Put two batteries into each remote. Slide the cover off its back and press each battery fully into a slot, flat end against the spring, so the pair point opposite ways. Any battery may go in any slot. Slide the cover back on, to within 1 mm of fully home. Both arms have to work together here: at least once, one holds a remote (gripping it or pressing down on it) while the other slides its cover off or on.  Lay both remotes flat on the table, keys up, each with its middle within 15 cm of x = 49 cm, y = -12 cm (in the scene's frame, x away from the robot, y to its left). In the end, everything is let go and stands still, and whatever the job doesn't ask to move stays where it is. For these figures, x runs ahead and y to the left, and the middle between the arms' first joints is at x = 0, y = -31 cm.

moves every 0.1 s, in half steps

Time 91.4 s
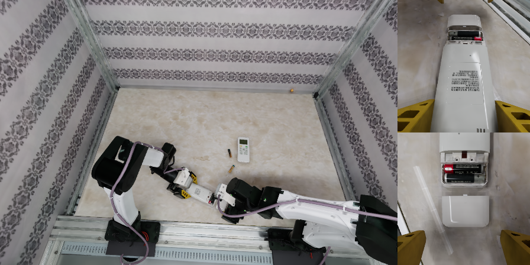C558 R525712299460590516542503591071 L493718314577553464457500410053

R481482517511502511500 L495508508502500508490
R489490511506502508500 L495508508502498508490
R494494506 L495508508501498508490
R496498502 L494508506501498508490
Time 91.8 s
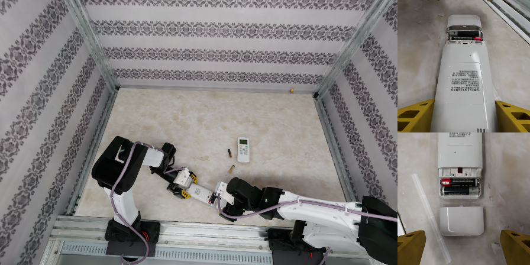C558 R523711300457588520543501590071 L493718314577553464457500410053

L495508508502498508490
L495508508502500508490
L495508508502500508490
L495508508502498508490
L495508508501498508490
R498506500 L494508506501498508490
R494510500 L494508506502500508490
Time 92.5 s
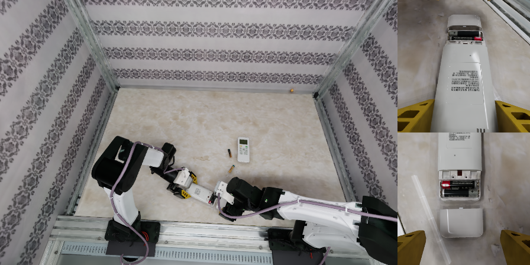C558 R522710301456588520543501590071 L493718314577553464457500410053

R490520501498498498500 L495508508502500508490
R488530503 L495508508502498508490
R490532503 L495508508501498508490
R492528501 L495508508501498508490
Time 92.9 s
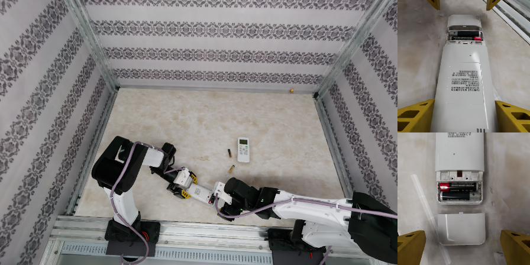C558 R521714301457588519543501590071 L493718314577553464457500410053

R494524500 L495508508502498508490
R494524498 L494508506502500508490
R496522498 L495508508502500508490
R496522498 L495508508502498508490
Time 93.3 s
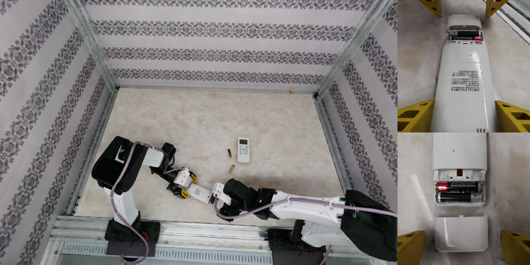C558 R521716301456588520542501591071 L493718314577553464457500410053

R496520498 L495508508501498508490
R498516498 L495508508501498508490
R500514498 L494508506502500508490
R500510498 L494508506502500508490
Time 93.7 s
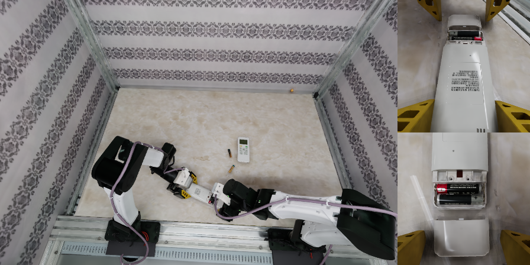C558 R520717302456587520542501591071 L493718314577553464457500410053

R502510496 L495508508502498508490
R502512496 L495508508501498508490
R502512496 L495508508501498508490
R502510496 L495508508502498508490
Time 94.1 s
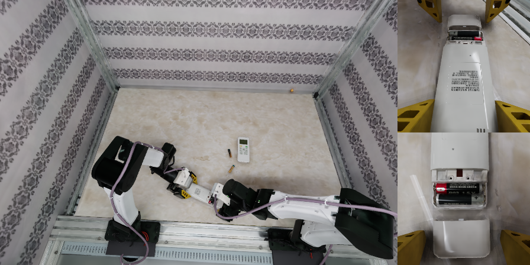C558 R520718301456588520542501591071 L493718314577553464457500410053

R502506498 L494508506502500508490
L495508508502500508490
L495508508502498508490
L495508508501498508490
L495508508501498508490
L495508508502500508490
R500500500500498500467 L494508506502500508490
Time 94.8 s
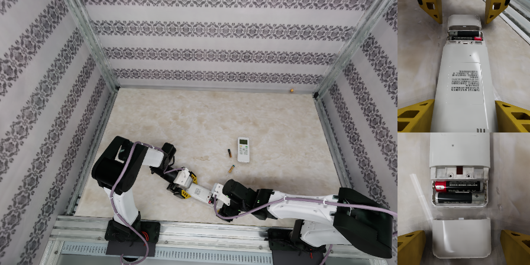C558 R520718301457588519542501591071 L493718314577553464457500410053

R500500500500498500467 L494508506501498508490
R500500500500498500482 L495508508501498508490
R500500500500498500486 L495508508501498508490
R500500500500498500486 L495508508502500508490
R500500500500498500486 L494508506502500508490
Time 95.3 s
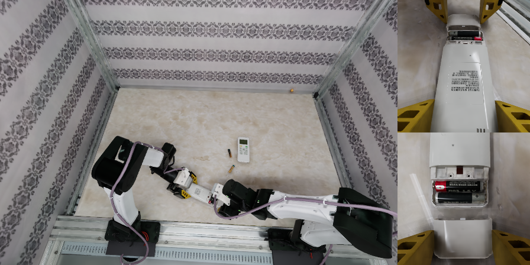C558 R521718301457588519542501591052 L493718314577553464457500410053

R500496498 L495508508501498508490
R500492498 L494508506501498508490
R498480500 L494508506501498508490
R498470502 L495508508502498508490
R492464504492502502490 L495508508502498508490
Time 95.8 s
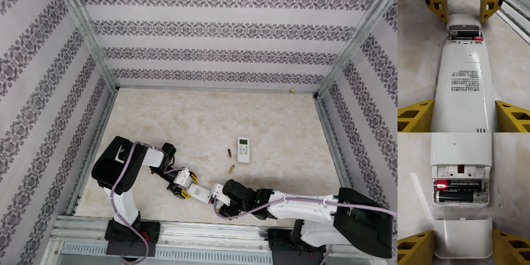C558 R521718301457588518541501591052 L493718314577553464457500410053

R485456509488502507490 L495508508502500508490
R481460513485502509490 L495508508502500508490
R483468511484502507490 L495508508502498508490
R484478507482502505490 L495508508501498508490
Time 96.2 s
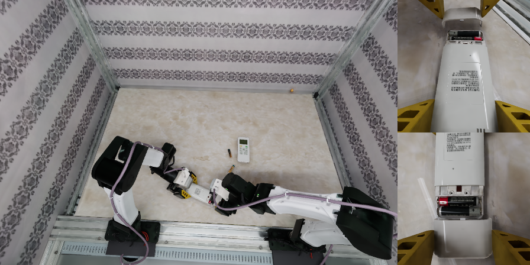C558 R517714303453587514542508590052 L493718314577553464457500410053

R488486503482500503490 L495508508501498508490
R490492503482502501490 L495508508502498508490
R490490503484502501490 L495508508502500508490
R492490502488502501490 L494508506502500508490
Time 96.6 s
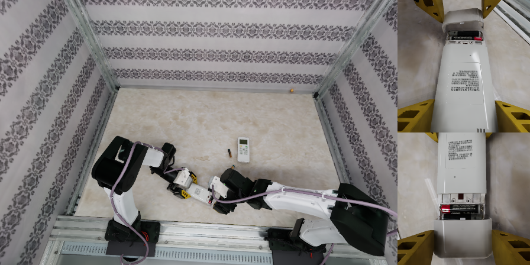C558 R516713304451587509542514590052 L493718314577553464457500410053

R496488502490502501490 L495508508502498508490
R500490500494502498490 L495508508501498508490
R500490500494502498490 L494508506501498508490
R500490502 L494508506502498508490
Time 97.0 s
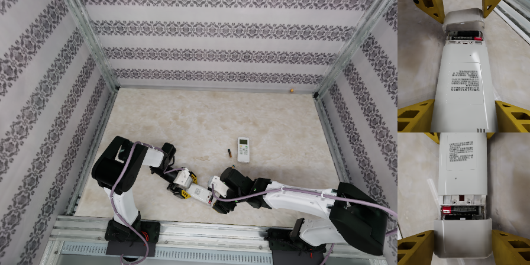C558 R515713304451587508542516589052 L493718314577553464457500410053

R500490502 L495508508502498508490
R500492502 L495508508502498508490
L495508508502500508490
L495508508502500508490
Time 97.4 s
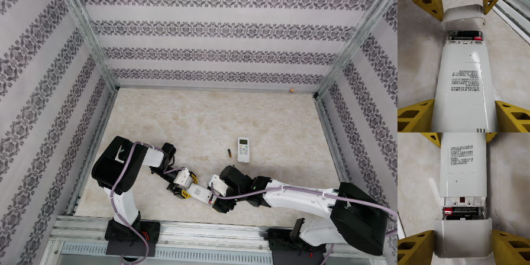C558 R515712304451587506542517589052 L493718314577553464457500410053

L495508508502498508490
L495508508501498508490
L495508508501498508490
L495508508502500508490
R498502502 L495508508502498508490
R496506502 L495508508501498508490
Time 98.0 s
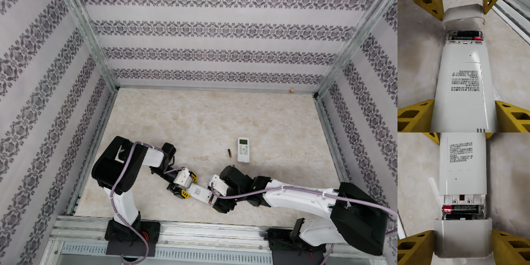C558 R516712304452587506543518589052 L493718314577553464457500410053

R496512504 L495508508501498508490
R494516506500502500490 L494508506502500508490
R492512506 L495508508502500508490
R490508507 L495508508501498508490
